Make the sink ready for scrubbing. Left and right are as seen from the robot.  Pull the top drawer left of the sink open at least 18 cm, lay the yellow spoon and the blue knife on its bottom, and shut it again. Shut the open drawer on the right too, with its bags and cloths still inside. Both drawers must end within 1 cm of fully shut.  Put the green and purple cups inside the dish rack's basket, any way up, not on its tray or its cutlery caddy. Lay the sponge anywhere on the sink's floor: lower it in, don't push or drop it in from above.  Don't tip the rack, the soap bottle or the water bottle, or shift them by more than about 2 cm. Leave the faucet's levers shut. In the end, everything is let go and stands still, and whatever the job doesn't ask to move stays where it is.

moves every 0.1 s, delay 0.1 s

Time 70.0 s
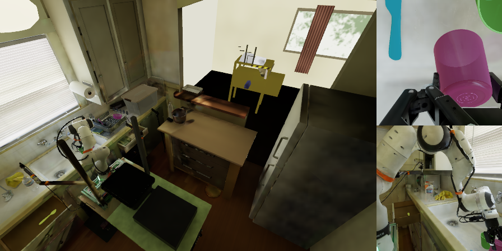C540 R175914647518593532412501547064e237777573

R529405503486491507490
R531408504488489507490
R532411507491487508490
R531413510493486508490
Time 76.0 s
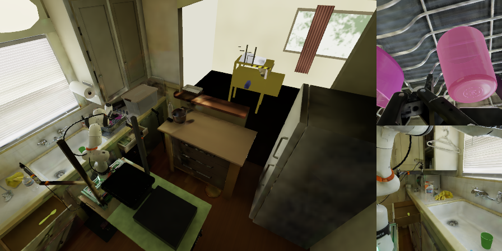C540 R227871710466590527437500422079e272773584

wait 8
R506489498
R511477496
R517461493498503500500
R523448489495507500500
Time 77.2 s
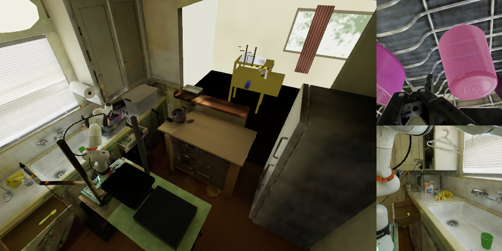C540 R228868711466590527437499422080e272772582

R517442481492512499500
R509441474489516497500
R492450460493514490500
R477459450498511485500
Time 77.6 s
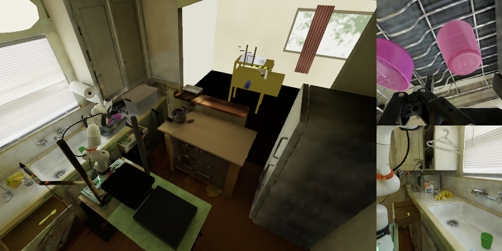C540 R232851706471593522427494431080e271765575

R463474436505502478500
R457486424510495474500
R458501421513489472500
R460510423515485472500
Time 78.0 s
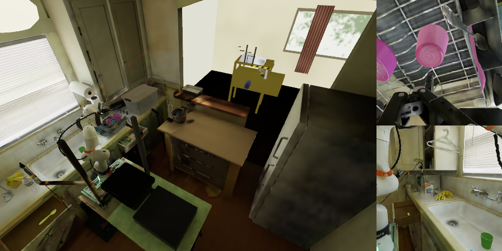C540 R216844689496596527430516430080e264758564

R462526432515483474500
R461538440514482475500
R463554454512484480500
R462565465509486485500
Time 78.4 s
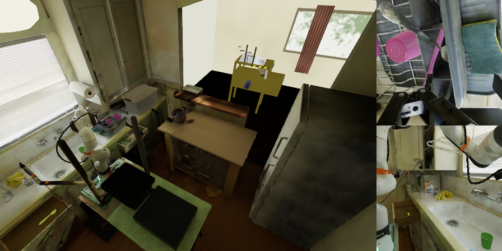C540 R202853671519590540452544424080e258755556

R468565480506489491500
R474562492504492496500
R482548501502495499500
R486536504502496501500
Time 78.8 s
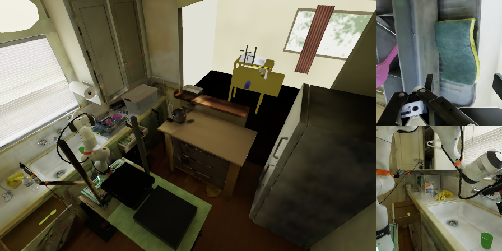C540 R194871665525585546463553423080e252759559

R488522505501497502500
R488514504501497503500
R489508502501497503500
R491505500500497502500
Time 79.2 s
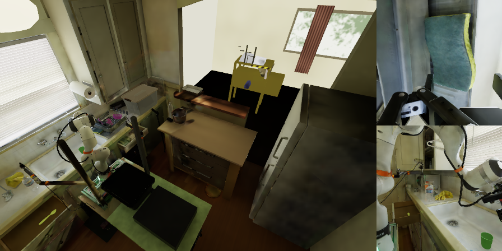C540 R193876666525584547464553424080e250761563

R492504499500498502500
R492504499500498502500
R493504499500498502500
R493505499500498502500
R494505499
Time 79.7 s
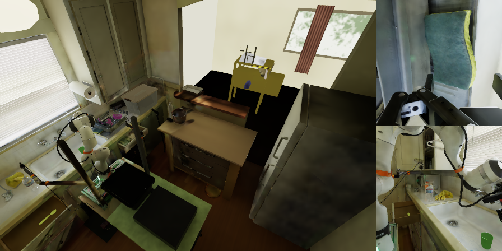C540 R192876667524584548464554424080e249762563

R496504499
R498502499
hold
hold
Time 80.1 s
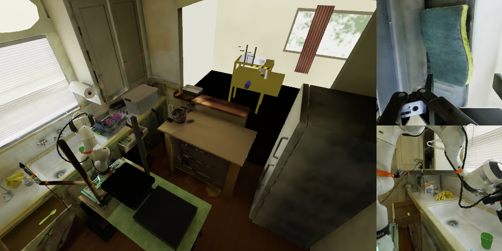C540 R191877666523585548464553423080e249762563

hold
hold
R503507509500500500509
R504515518500500500509
R505525526500500500507
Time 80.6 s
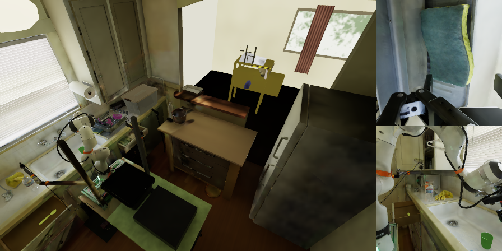C540 R192878668522585548464553423089e248763565

R505533530
R502535526
R500533520
R498526513
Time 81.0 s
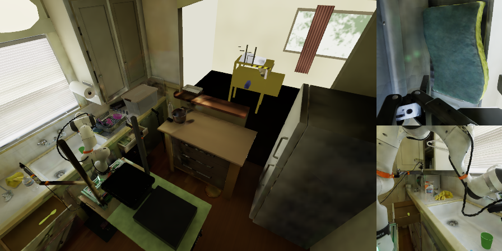C540 R195887674523585548465553423089e247767570

R497519509
R497512507
R497509505
R497506504
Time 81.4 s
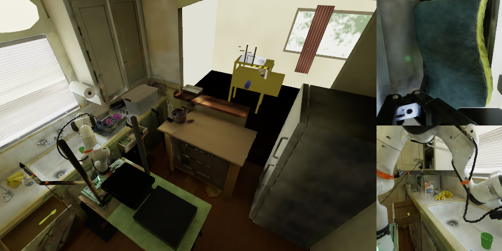C540 R195892676523585548465553423089e245770573

R498504503
R498503502
R498503502
R498503502
R498503502
R498502502
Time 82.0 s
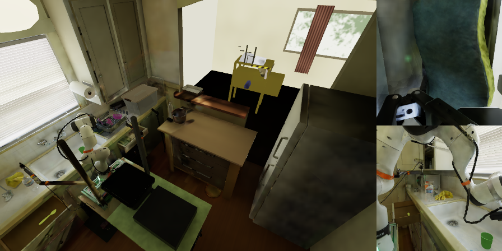C540 R194893676523585548464553423089e245771573

R499502501
hold
hold
hold
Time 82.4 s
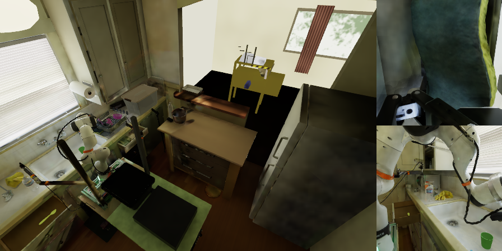C540 R194893676523585548464553423089e245772574

R499499498
R499499496
R498499494
R497499493
R497499491
R498499490
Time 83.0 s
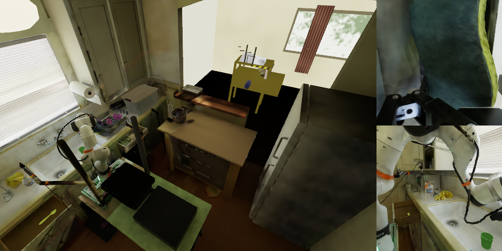C540 R193893676522585548464553423089e244772574

R499499490
R501499489
R502499490
R503499491
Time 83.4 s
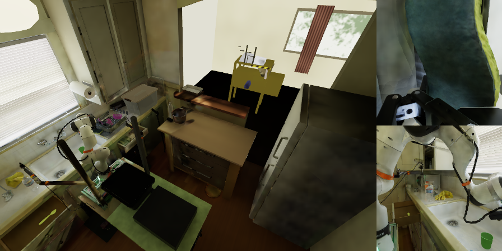C540 R192894675522585549464553423089e244772573

R504498492
R505498493
R505498493
R504498493
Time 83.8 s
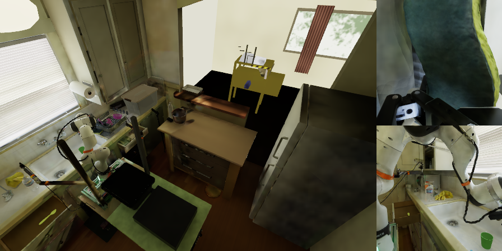C540 R192894674522585548464553423089e244771573

R504488493498499500500
R503478493497498500500
R502472492493496502500
R503470490488494503500
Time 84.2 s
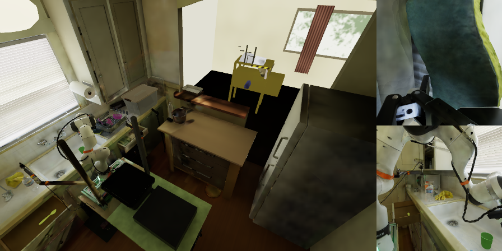C540 R191891673521585548465552422089e246769572

R505473487483490504500
R505477485479487506500
R505485488484489504500
R504491492489493503500
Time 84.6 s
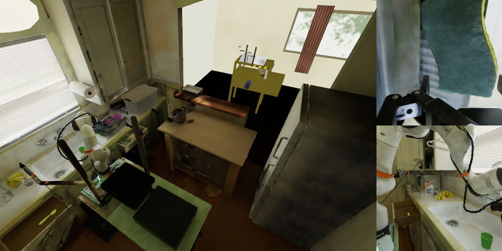C540 R192884670511593536470537412089e251766570

R503497493494496501500
R500500493495498500500
R500500494496498500500
R500499496497499500500
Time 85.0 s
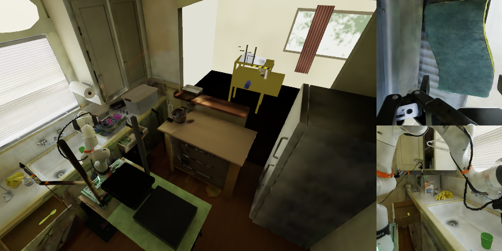C540 R192883669510594533472534410089e253765570

R502498498
R502497500
R502497500
R501498501
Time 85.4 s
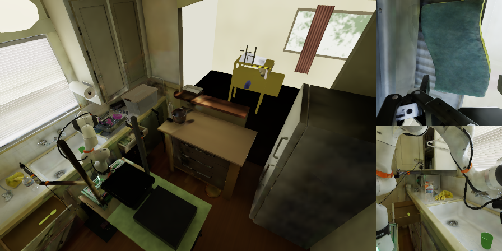C540 R192883668509595531473533410089e253765570

hold
hold
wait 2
R499505502500494500500
R499508503500487500500
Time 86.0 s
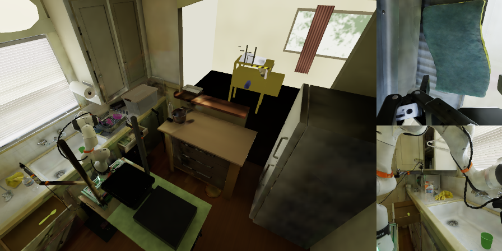C540 R192883668510595531474533409089e253764569

R499515505500485501500
R498522507500485502500
R497524508500490503500
R495524509501493503500
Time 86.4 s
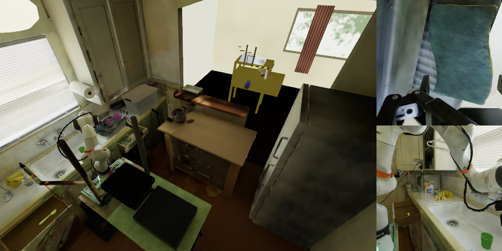C540 R194886669507595531486531406089e254765571

R494520508501496503500
R493516508502497502500
R493511509502497502500
R493508509503497502500
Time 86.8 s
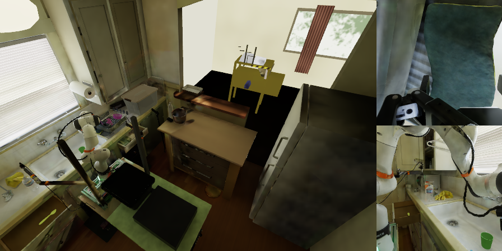C540 R194890669506595529488530405089e254767573

R494506510503498502500
R494505510503498502500
R494506510503498502500
R494506510503498502500
R496506509503499501500
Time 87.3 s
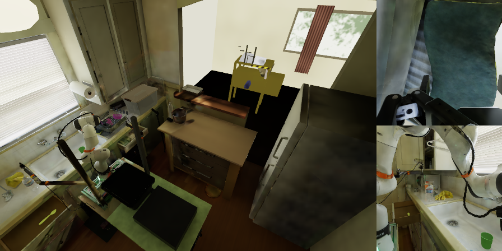C540 R193890669504595531489531406089e254767573

R498504507
R498502505
R498500502
R498498500
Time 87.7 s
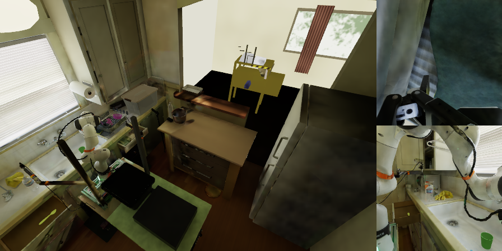C540 R193892672504595532489532406089e254768575

R499498499
R500499498
R501499498
R502499498
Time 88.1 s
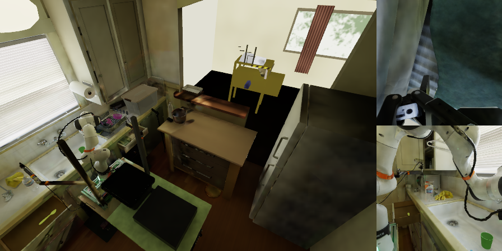C540 R192892672504595532489533406089e253769575

R502499499
R502499499
R502499499
R502499498
R501499498
R501499498500499500460
R501499498500499500460
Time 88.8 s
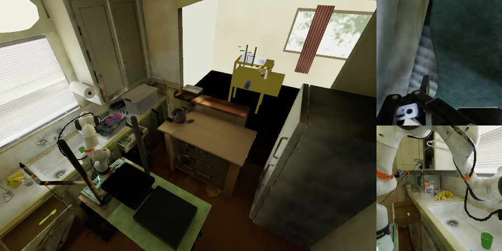C540 R192892672504594533488533406086e253768574

R501499498500499500460
R501502496499500500460
R501506494498500500460
R500508493497500500460
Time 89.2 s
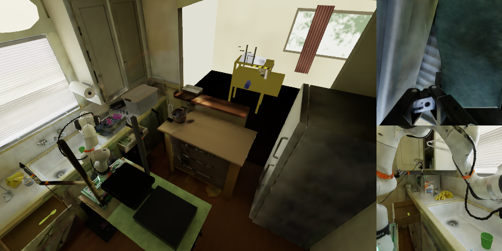C540 R192889673504594534489534407059e254768574

R500508493497500500460
R500508493497500500460
R500508493
R500508493
R500508493
R500508493
R500508493
R500508493
R500508493
R500508493
R500508493
R500508493
R500508493
R500508493
R500508493
R500508493
R500508493
R500508493
R500508493
R497498486
R494488480
R487479464498501499490
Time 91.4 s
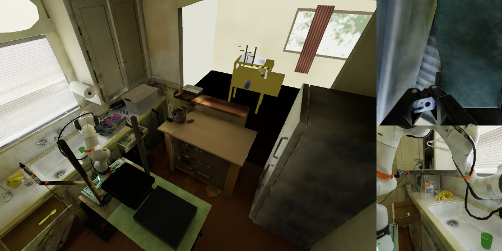C540 R192889672504594534489534407059e253767572

R482471451498502498490
R477473434499503498490
R475477422499504500490
R477491415499503503490
